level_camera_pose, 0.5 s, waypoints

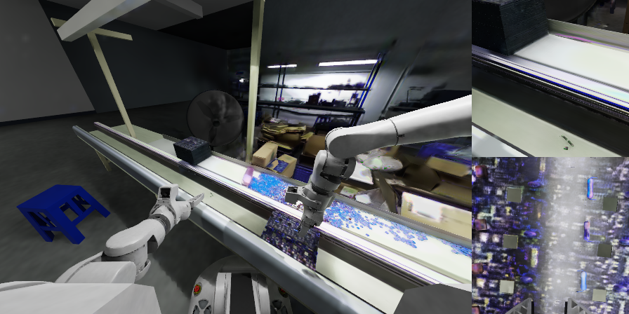R 270 541 315, 0 100 0, 47 0 88, 22. L -212 453 428, 0 46 89, 100 0 0, 118. Base. Camera 709, 0 51 86, 100 0 0
R568635329500600500547500588022 L447613357500546589600500500118 B500500500

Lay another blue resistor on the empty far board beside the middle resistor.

R578635367500600501561499579024 L447613357500546589600500500119
